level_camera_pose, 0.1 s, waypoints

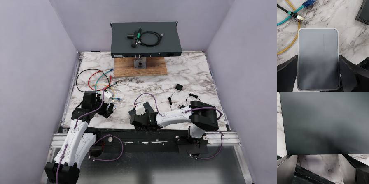R 20 915 280, -28 82 50, 87 0 49, 72. L -198 824 345, 43 72 54, 79 -1 -61, 70. Camera 933, 0 87 49, 100 0 0
R505729320472582550587500549072 L450706336543572554579499439070

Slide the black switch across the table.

R502728327485581556597501525072 L450706336543571556579500439058
